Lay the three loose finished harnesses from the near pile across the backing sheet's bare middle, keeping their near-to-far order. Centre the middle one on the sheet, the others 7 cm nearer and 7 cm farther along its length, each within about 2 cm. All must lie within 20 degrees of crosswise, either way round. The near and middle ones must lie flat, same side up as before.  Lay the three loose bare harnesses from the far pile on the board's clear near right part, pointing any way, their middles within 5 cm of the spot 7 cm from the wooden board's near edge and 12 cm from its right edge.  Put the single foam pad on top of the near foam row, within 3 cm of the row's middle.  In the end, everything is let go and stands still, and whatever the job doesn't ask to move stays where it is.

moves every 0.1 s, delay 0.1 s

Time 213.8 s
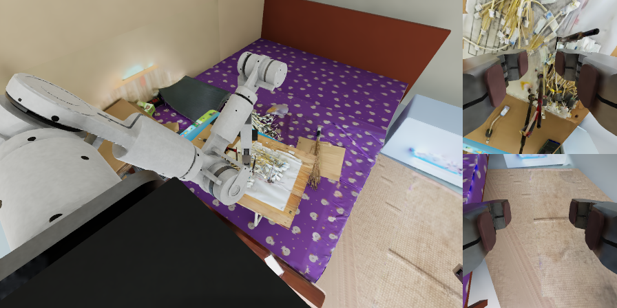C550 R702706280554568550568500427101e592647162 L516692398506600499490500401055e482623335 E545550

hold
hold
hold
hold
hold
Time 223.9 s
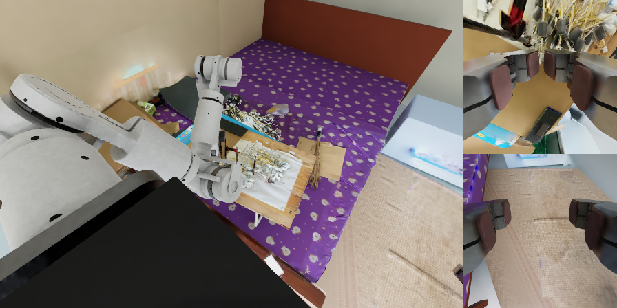C550 R702706280554568550568500427101e592647162 L485695400507600500493500400022e476628332 E545550

hold
L500500500500500500491e493504504
L500501500500500500492e491505504
hold
hold
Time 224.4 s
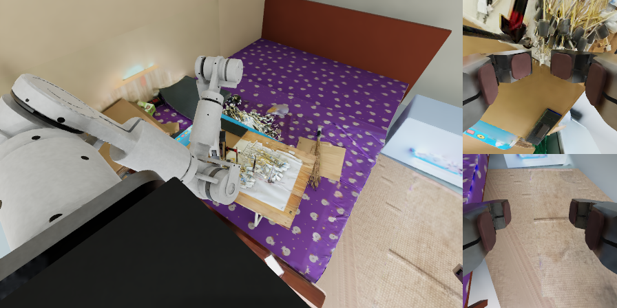C550 R702706280554568550568500427101e592647162 L485695400507600500493500400015e475629332 E545550

hold
hold
L500497499500497500500
L500495498500495500500e495502503
L501493497500494500500e496502502
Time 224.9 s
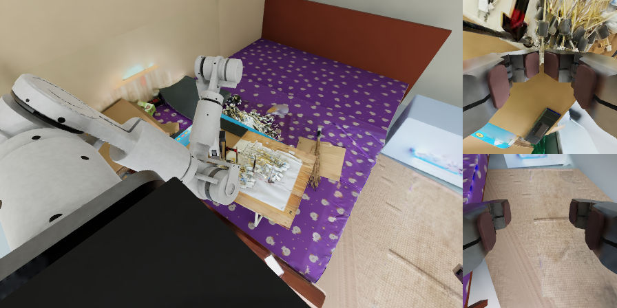C550 R702706280554568550568500427101e592647162 L485695400507600500496500400015e475629332 E545550

L498493495500493500500
L500496497500496500500
hold
hold
hold
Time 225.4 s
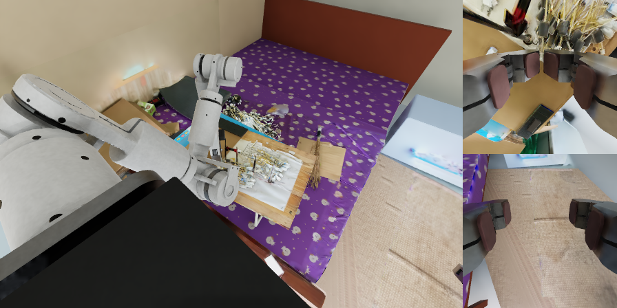C550 R702706280554568550568500427101e592647162 L484692399507600501503500400015e474629333 E545550

hold
L498492500500502497500
L497484500500503495500
L496481501500503495500
L496480502500503494500
L497488502500502496500
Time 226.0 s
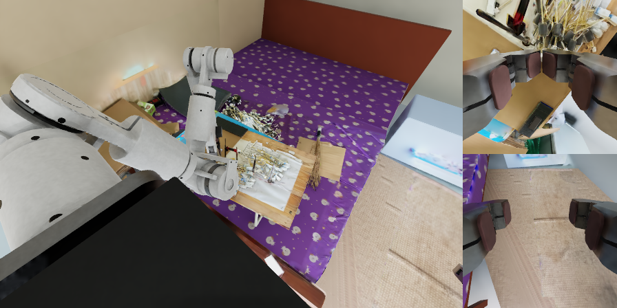C550 R702706280554568550568500427101e592647162 L484686398513599499499499400015e474628335 E545550

L499497501
hold
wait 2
L502505498500495501514
L505510496500491502514
L507512494499491501520
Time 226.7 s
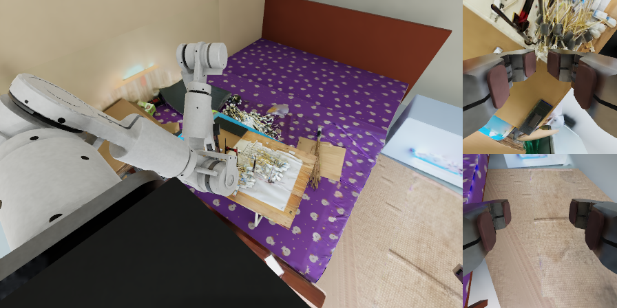C550 R702706280554568550568500427101e592647162 L483685398515599500503500400027e474628336 E545550

L506512494499491501515
L503507496500494501500
L502502497
hold
hold
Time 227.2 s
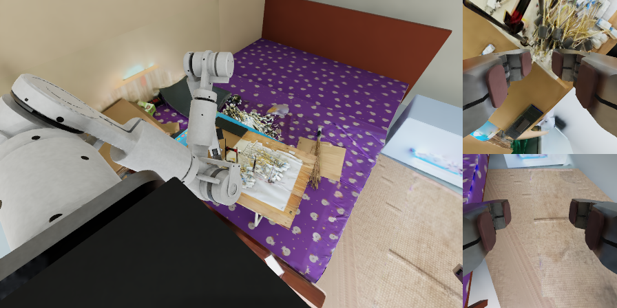C550 R702706280554568550568500427101e592647162 L485689396513599501513499401043e476628331 E545550

hold
hold
hold
hold
hold
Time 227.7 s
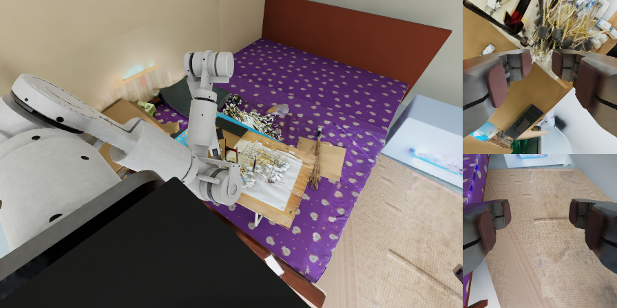C550 R702706280554568550568500427101e592647162 L485689396513599501513499401044e476628331 E545550

hold
hold
hold
hold
hold
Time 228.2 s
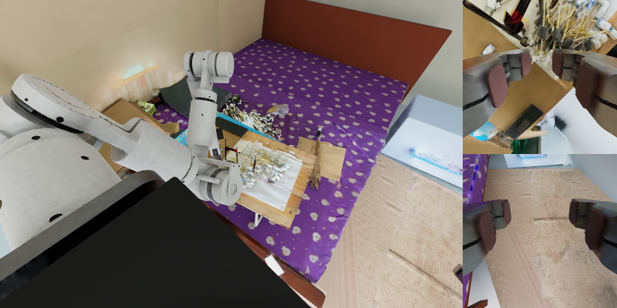C550 R702706280554568550568500427101e592647162 L485689396513599501513499401044e476628331 E545550

hold
hold
hold
hold
hold
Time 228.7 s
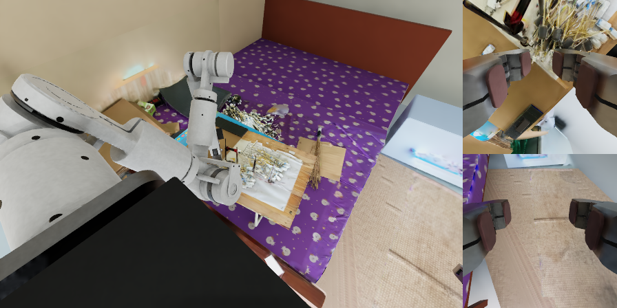C550 R702706280554568550568500427101e592647162 L485689396513599501513499401045e476628331 E545550

hold
hold
hold
hold
hold
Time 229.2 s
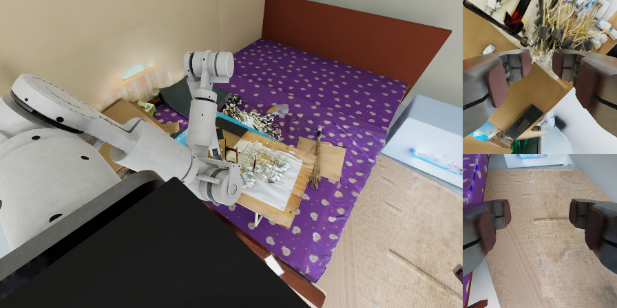C550 R702706280554568550568500427101e592647162 L485689396513599501513499401044e476628331 E545550

hold
hold
hold
hold
hold
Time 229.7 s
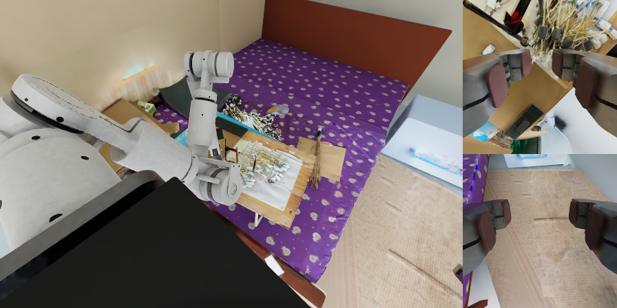C550 R702706280554568550568500427101e592647162 L485689396513599501513499401043e476628331 E545550

hold
hold
hold
hold
hold
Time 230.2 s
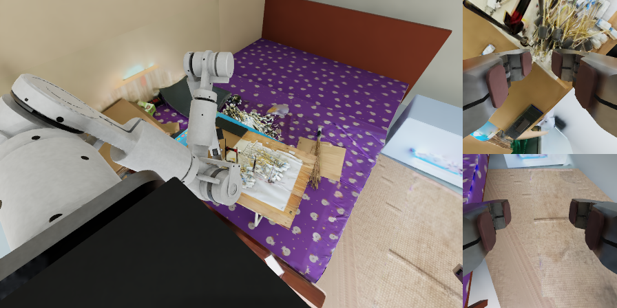C550 R702706280554568550568500427101e592647162 L485689396513599501513499401043e476628331 E545550

hold
hold
hold
hold
hold
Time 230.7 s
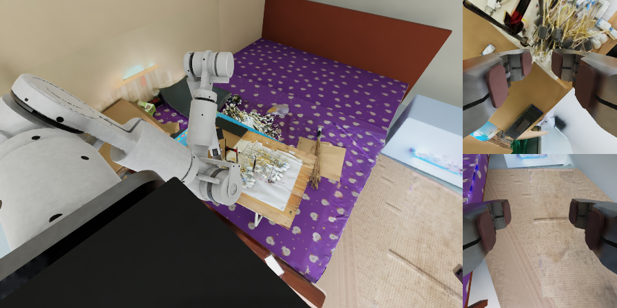C550 R702706280554568550568500427101e592647162 L485689396513599501513499401043e476628331 E545550

hold
hold
hold
hold
hold
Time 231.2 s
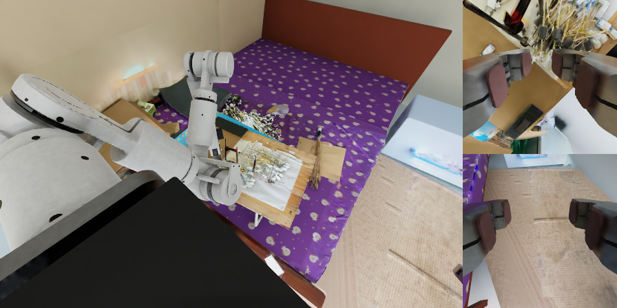C550 R702706280554568550568500427101e592647162 L485689396513599501513499401044e476628331 E545550

hold
hold
hold
hold
hold
